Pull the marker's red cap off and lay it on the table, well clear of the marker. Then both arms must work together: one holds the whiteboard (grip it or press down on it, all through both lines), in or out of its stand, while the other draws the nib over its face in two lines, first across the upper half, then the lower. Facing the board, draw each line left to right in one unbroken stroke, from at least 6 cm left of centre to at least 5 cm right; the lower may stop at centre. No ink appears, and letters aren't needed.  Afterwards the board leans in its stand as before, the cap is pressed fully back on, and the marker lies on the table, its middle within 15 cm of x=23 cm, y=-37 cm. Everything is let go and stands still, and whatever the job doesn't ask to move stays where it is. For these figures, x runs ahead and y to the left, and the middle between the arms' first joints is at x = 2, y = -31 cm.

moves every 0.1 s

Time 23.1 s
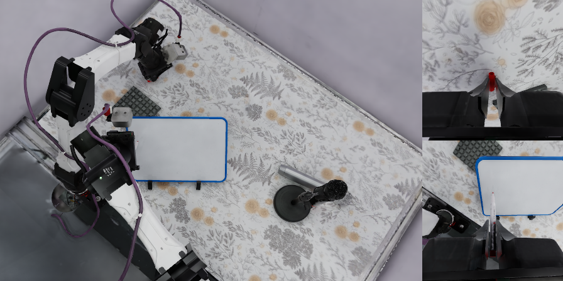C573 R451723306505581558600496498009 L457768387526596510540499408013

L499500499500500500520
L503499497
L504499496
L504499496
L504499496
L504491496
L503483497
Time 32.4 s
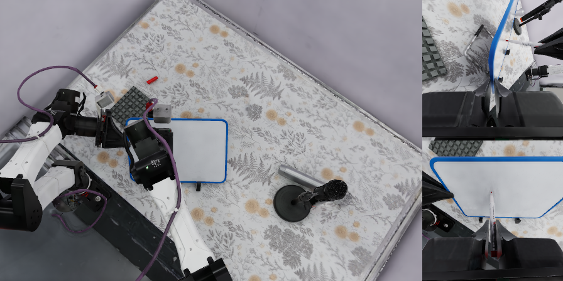C573 R471728309498586552600503499009 L445743321593537501529428438007

R548502503501503493491
R547502503501503493491
R547502503501503493491
R546501504501503493491
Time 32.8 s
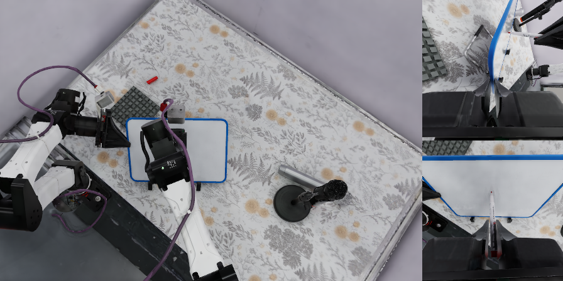C573 R480729308498586551600503499009 L445743321593536501529428437007

R545501504501502493491
R545501504501502493491
R546501504501502493491
R546498501501503493491
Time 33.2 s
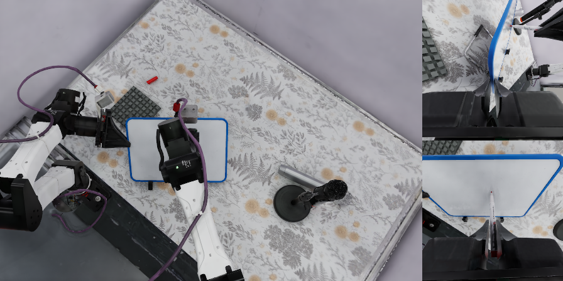C573 R488729308498586551600503499009 L445743321593536501529428437007

R546495498502503493491
R542489493502503494491
R538483489502502494491
R517480481503501495491
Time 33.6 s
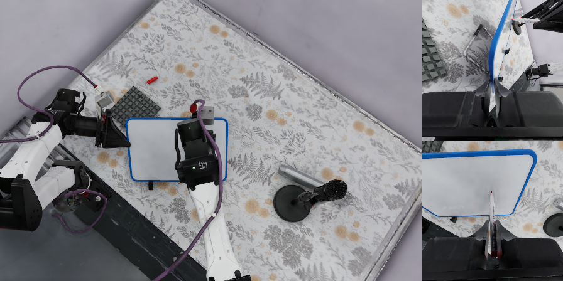C573 R499729307503586550600499495009 L445743321593536501528428437007

R498478472503499496491
R469480464503498498491
R448482464503499499491
R432490468
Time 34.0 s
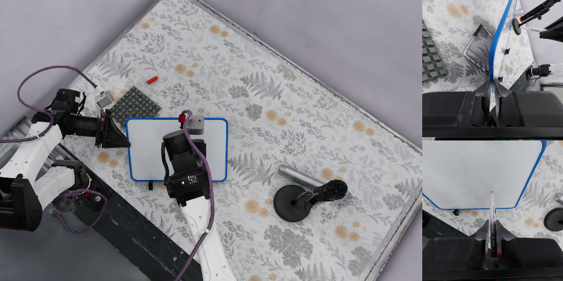C573 R490726299503585552600497499009 L445743321593536501528428437007

R430497472
R434502478500505500491
R435506486500506499491
R438509494501507499491
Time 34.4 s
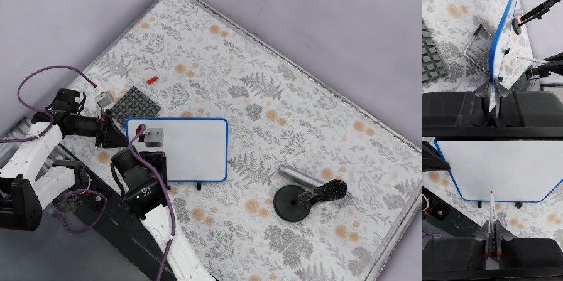C573 R466729293502586552600497501009 L445743321593536501528428437007

R442511497501506499491
R458511502501506499491
R471511507502506499491
R487504506502505499491
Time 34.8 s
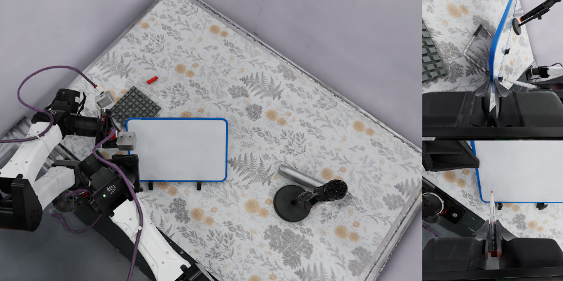C573 R451735293502586551600497500009 L445743321593536501528428437007

R496497503502504499491
R500490501503503500491
R500487501503503500491
R501488501503502500491
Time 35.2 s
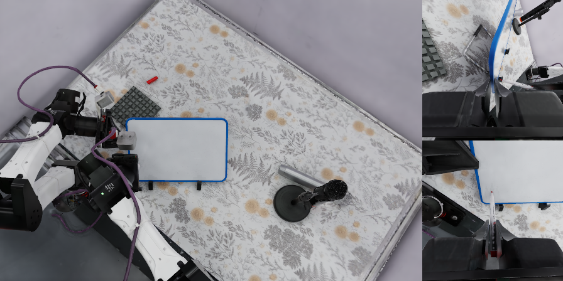C573 R450737294504586551600496497009 L445743321593536501528428437007

R501488501502502500491
R501490500
R501493499
R501498498
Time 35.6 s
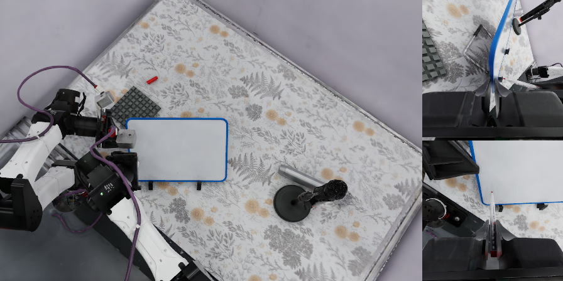C573 R450734295505585552600497496009 L445743321593536501528428437007

R501501497
R500500498
hold
hold
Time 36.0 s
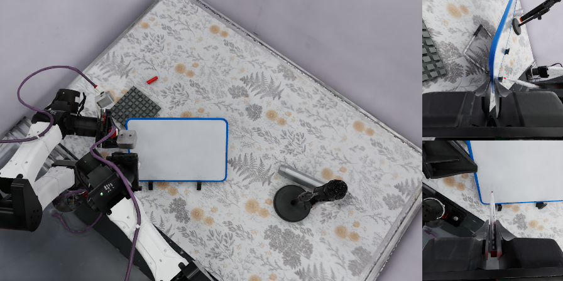C573 R451734294506585552600496495009 L445743321593536501528428437007

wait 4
R503502502
R506504504499499501491
R511508507498498501491
R514511508497497501491
R518511510497497502491
R520509512498497502491
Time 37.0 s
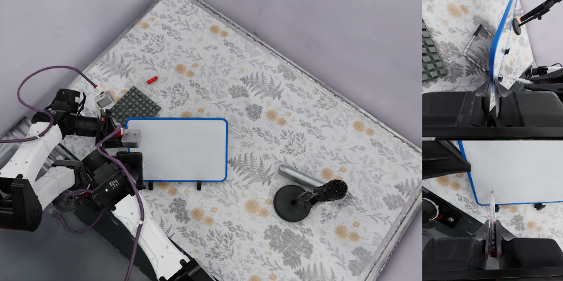C573 R453738295506587550600495496009 L445743321593536501528428437007

R520506511499497503491
R519502509500497503491
R524501508501498502491
R530501508
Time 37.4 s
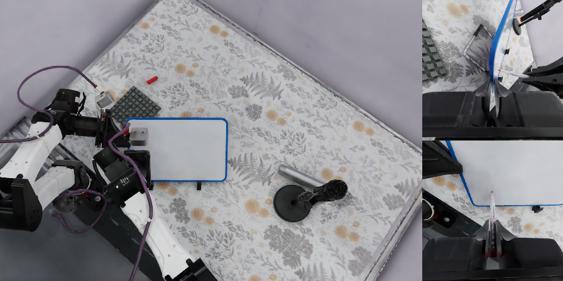C573 R458739296503588548600497499009 L445743321593536501529428437007

R534502507
R535502507
R535502507
R534503507
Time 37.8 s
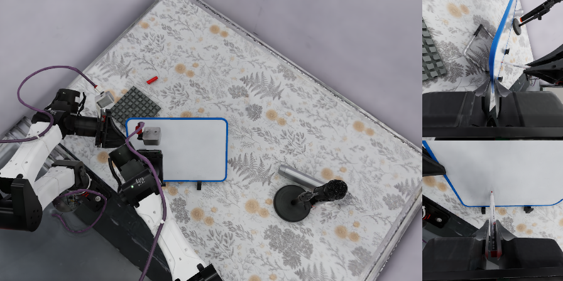C573 R466739296503588548600498498009 L445743321593536501529428437007

R534503506
R535503506
R535504506
R535504505
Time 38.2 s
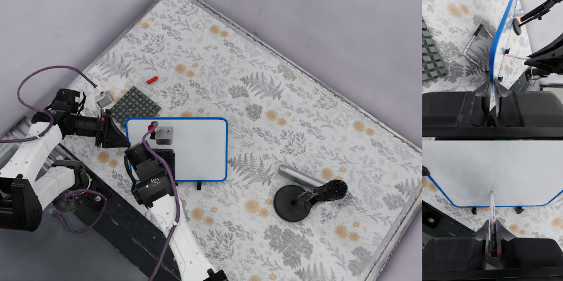C573 R473738297502588548600498498009 L445743321593536501529428437007

R535505505
R535505505
R535502502
R535500500
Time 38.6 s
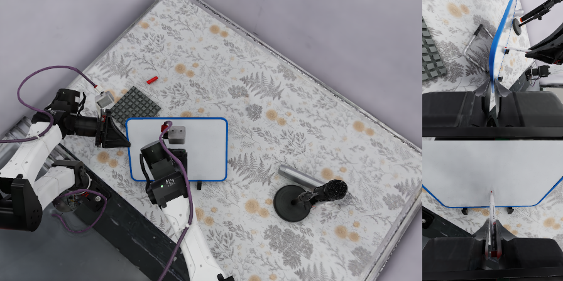C573 R482738297503588548600498498009 L445743321593536501529428437007

R533494495
R529488491
R521478488507496502491 L500502501497501500494
R517472485512494504491 L500504503494501500494
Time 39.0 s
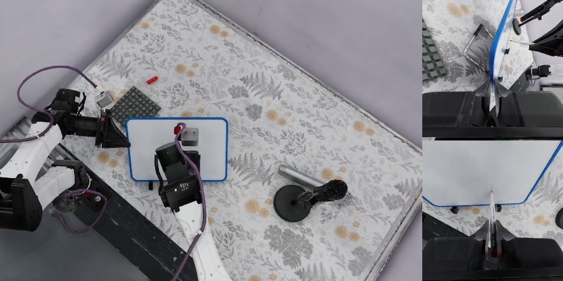C573 R489736295505587549600497496009 L445743321593536501529428437007

R518471489523491507491 L500504503494501500518
R519470499534489510491 L500503503496500500518
R520468504543487510491 L497499501499500500536
R518461509549486510491 L495491500499499497522
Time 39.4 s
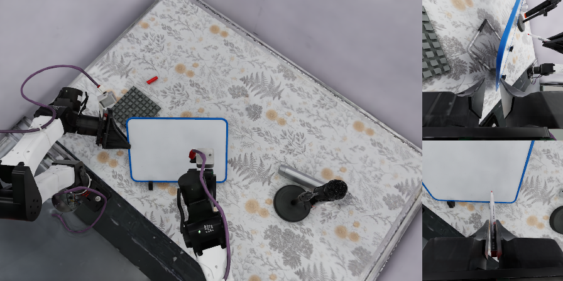C573 R498731286495572569600504503009 L443747321591541498531427439036

R512455512552485508491 L486484500498499495514
R509451512552486506491 L477478500497499494500
R505454513545487503491 L475478505500502499500
R503458512539489501491 L476481505503506503500
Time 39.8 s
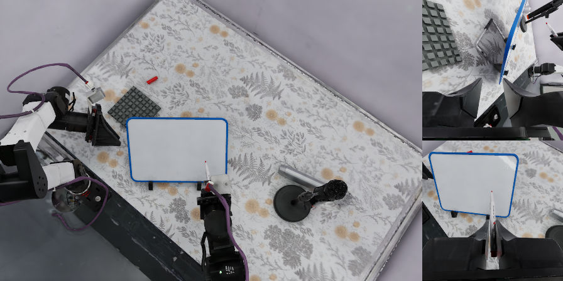C573 R504723286486539591599507513009 L435745325590543500534429439044

R499466513528491500491 L482489519510512512500
R497475510519493500491 L484496536513514519500
R496481508513495499491 L495504555514513521500
R498486505509496499491 L505509565514511520500
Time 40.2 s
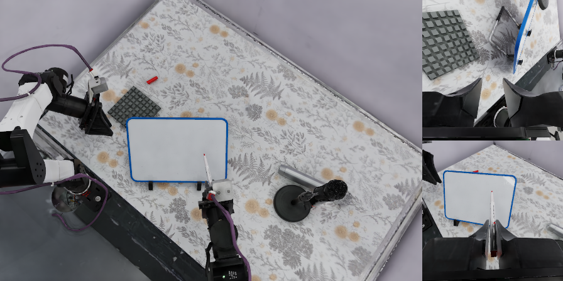C573 R503718288482525595598505517009 L430744332581558494535444425044

R499491504507497499491 L517511571514507516500
R499494503506497499491 L525511575514502513500
R500495502505498499491 L533508575515499510500
R500496502504498499491 L539506575516498507500
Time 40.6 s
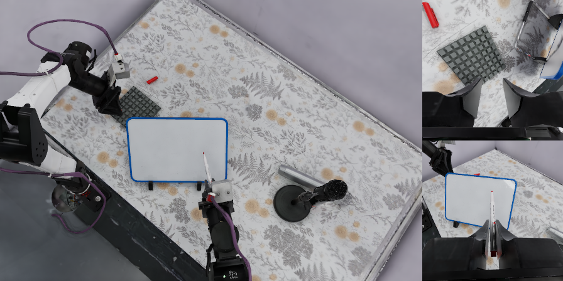C573 R503717288480522596598504519009 L435750351567574493532463413044

R500496501 L543504575518496505500
R500497501 L546502576519494503500
L544500573520492501500
L543497571520491500500
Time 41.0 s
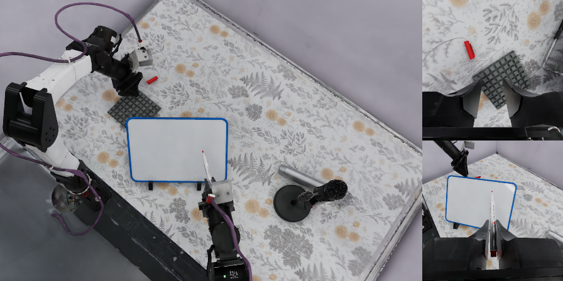C573 R503716289479519596598503521009 L446754372558581507532485407044

L534501560518490498500
L528504551515491497500
L520502535510492495500
L516498523506494494500
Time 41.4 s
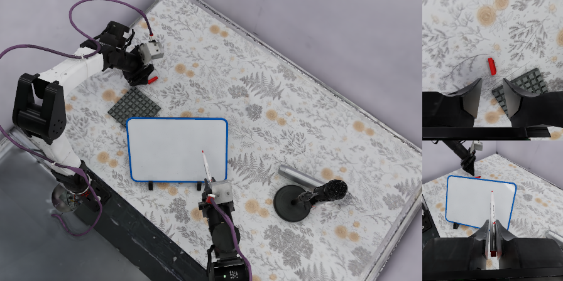C573 R503716289479519596598503521009 L451758383554582520536499407044

L515493514503495493500
L515491509501496492500
L515492506500497492500
L515492505500497492500
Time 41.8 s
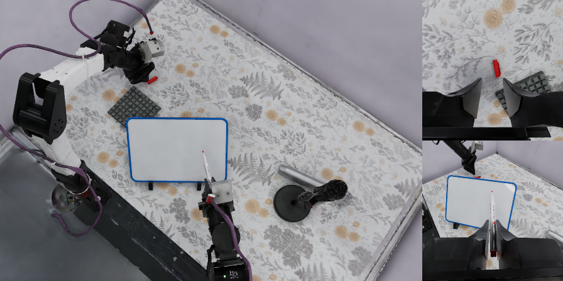C573 R503716289479519596598503521009 L451758386553581524538502408044

L514493504500498493500
L512494502499499494500
L509496500499499495500
L505497500499500497500
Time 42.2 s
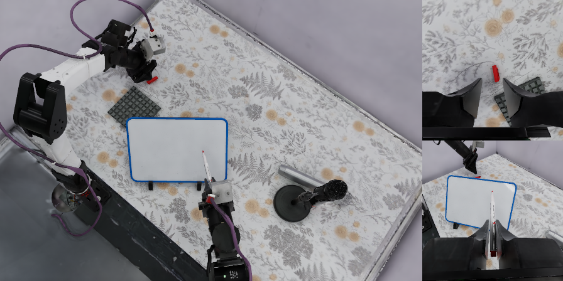C573 R503716289479519596598503521009 L454756387557579525541500409044

L503498500
hold
hold
hold
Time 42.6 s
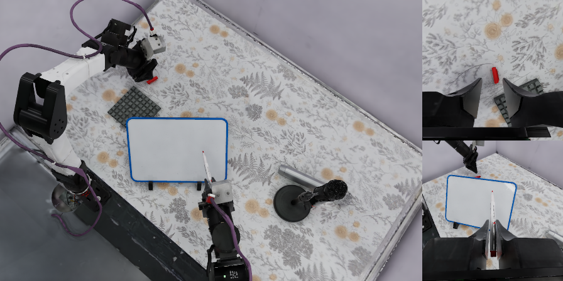C573 R503716289479519596598503521009 L455756387558578525541499409044

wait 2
L498501499
L498501499
L498501499
L498501499
L498510497499493500500
L499520495499487500500
L498527495500483501500
L497529496500482501500
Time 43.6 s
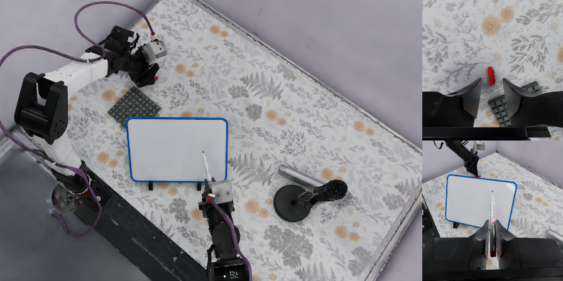C573 R503716289479520596598503521009 L455762384555579526547497412044

L497519503503486500500
L497513508504489500500
L496511508504493500500
L496511505503495501500
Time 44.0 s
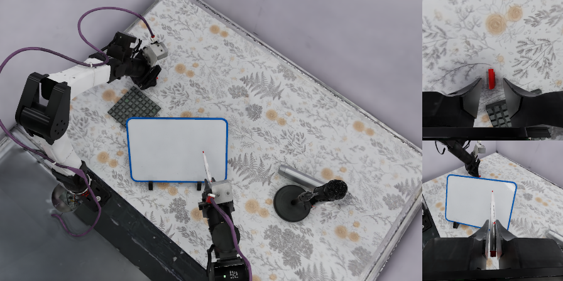C573 R503716289479520596598503521009 L455765386554578532553498415044

L495513501501496501500
L495513499500496501500
L495511499500497501500
L495510499500497501500
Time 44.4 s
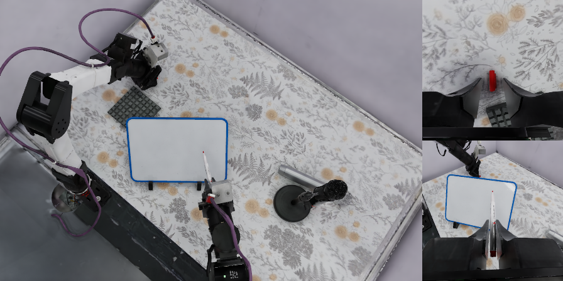C573 R503716289479520596598503521009 L456766386554578533554499416044

L495508499500497502500
L495508498500497502500
L495508498500497502500
L494508498500497502500
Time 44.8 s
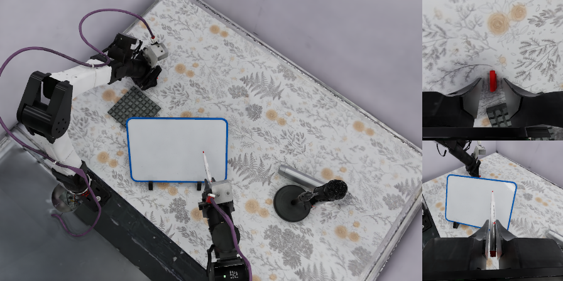C573 R503716289479520596598503521009 L455766386553578534554499416044

L495507498
L496506498
L496506496
L496506496
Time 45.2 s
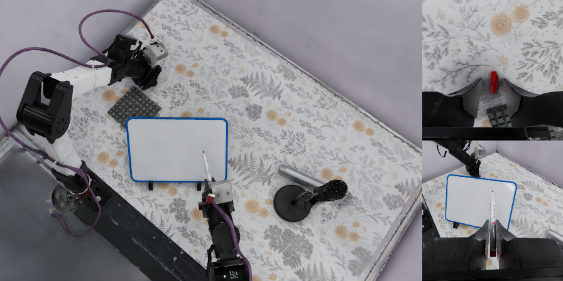C573 R503716289479520596598503521009 L455767387553577536556500417044

L496505495
L496506495
L496505495
L496505495
L496505495
L496506495
L497504497
L499502500
L499502499498500502460
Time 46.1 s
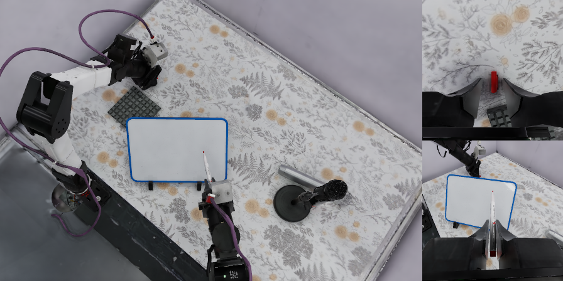C573 R503716289479520596598503521009 L455767387553577536556500417038

L499502499498500501460
L499502500498500502469
L497503500499500502488
L497503501499500502488
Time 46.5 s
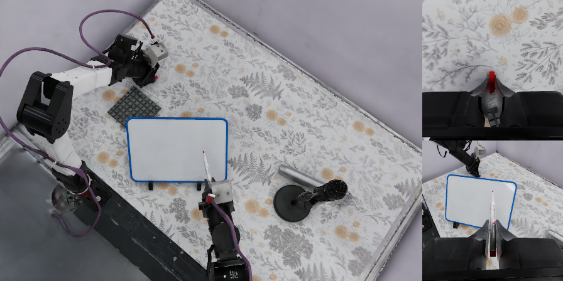C573 R503716289479520596598503521009 L456767387553577536556500417013

L497502500498500502488
L498495500
L498488500
L503476497502503500490
L510465495505507498490
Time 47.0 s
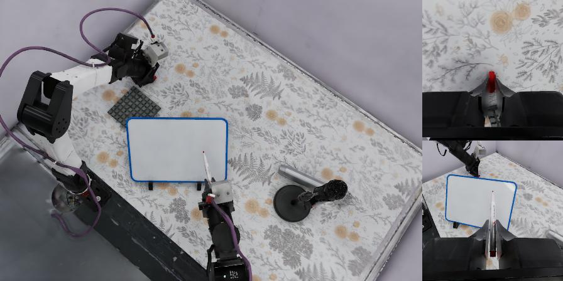C573 R503716289479520596598503521009 L455766386551579534557499418013

L524450488512515495490
L537435482519523491490
L548424477527529487490
L552423470530533484490
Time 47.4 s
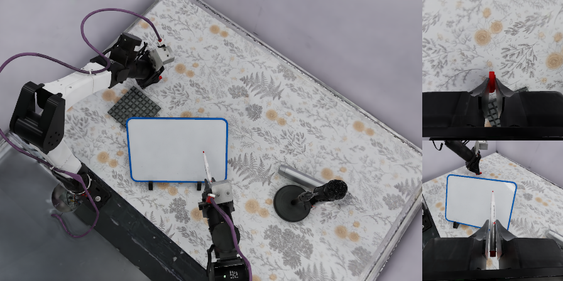C573 R503716289479520596598503521009 L463755380558574533541508409013

L551430463531536483490
L551434462532538482490
L550434460534539481490
L549432457536540480490
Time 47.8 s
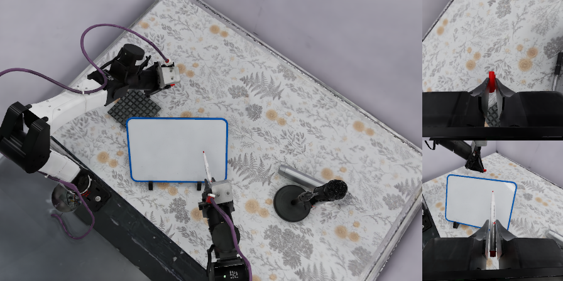C573 R503716289479520596598503521009 L475742367575560527512527405013

L546432453538540479490
L544432450539541478490
L539435448539541477490
L535438446539541477490
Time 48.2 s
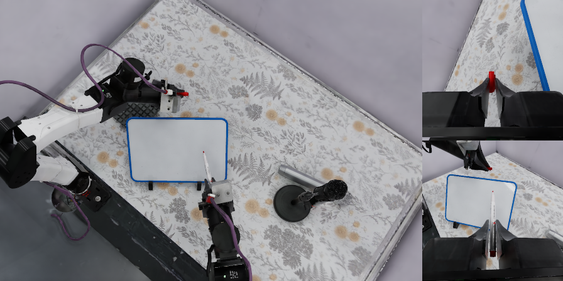C573 R503716289479520596598503521009 L485732355588545514488550415013

L530443444539540477490
L526446442540540477490
L522452441540541477490
L518457440540541477490
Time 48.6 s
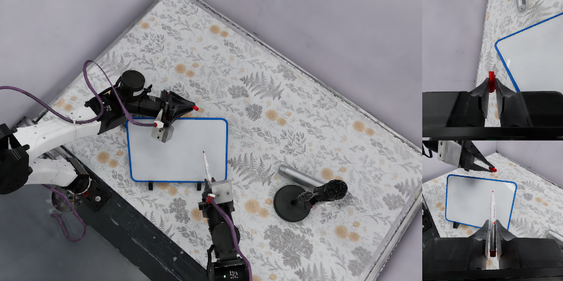C573 R503716289479520596598503521009 L493724340595531493471575441013

L513466441537539478490
L509473442535538478490
L506478446528532481490
L504480450522526483490
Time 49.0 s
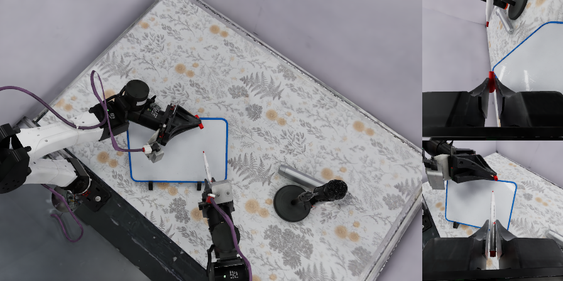C573 R503716289479520596598503521009 L497722324591525468467592478013

L503481458515520486490
L502481464510515488490
L501479473507512490490
L500479478505510491490
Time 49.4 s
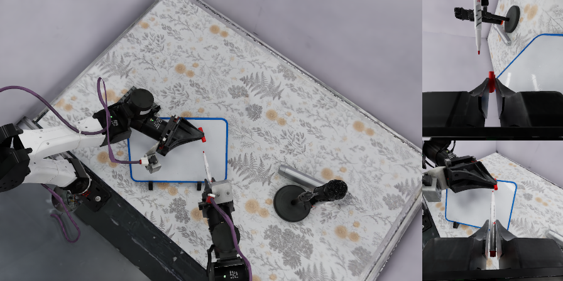C573 R503716289479520596598503521009 L498722316588524459469594488013

L499479483504508491490
L498479487503507492490
L497479488503506492490
L497480489503506492490
L497480489503506492490
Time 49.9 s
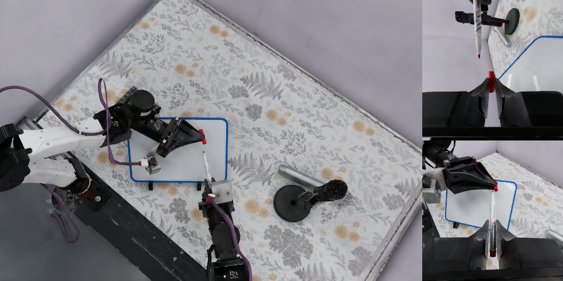C573 R503716289479520596598503521009 L498722315588524458469595490013

L497480489503506492490
L497482490502505493490
L498488493502504495490
L499496497500502498490
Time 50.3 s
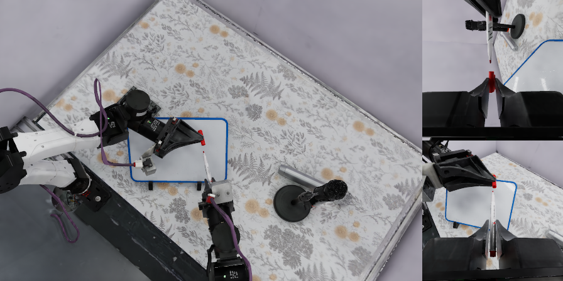C573 R503716289479520596598503521009 L498716312587519454476597493013

hold
L500503501
L501503502
L501503502
L501503502
L501503502
L501503502
L501503502
L501503502
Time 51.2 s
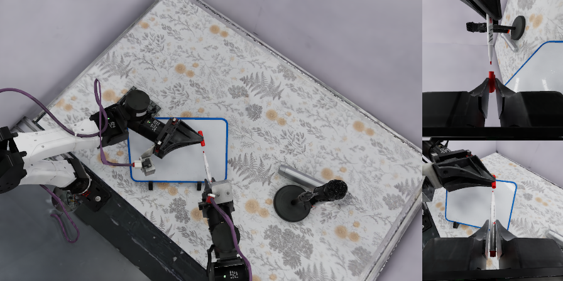C573 R503716289479520596598503521009 L498716312587518453476597494013

L501502502
hold
hold
hold
R501501500
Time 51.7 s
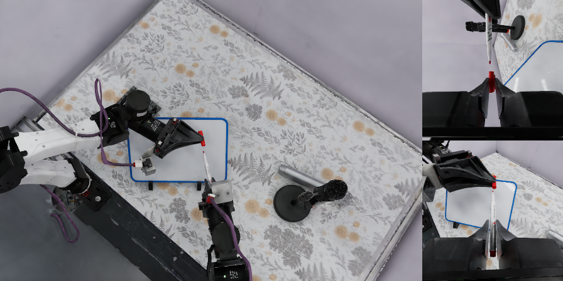C573 R503716289479520596598503521009 L498717312587519454476597493013

R503503500
R503503501
R503502501
hold
